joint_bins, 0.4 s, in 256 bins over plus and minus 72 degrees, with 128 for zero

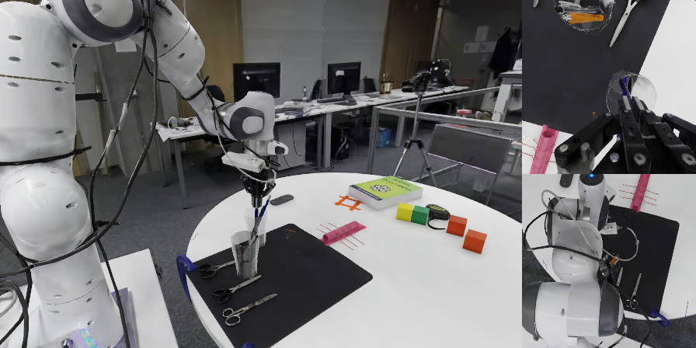R joints 14 11 4 -129 0 135 -8, 491 160 153, -9 -2 -100, -42 91 2, 8. Camera 132 -586 579, 42 83 -37, 89 -46 -3

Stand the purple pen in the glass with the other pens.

129 128 126 128 128 128 128 1
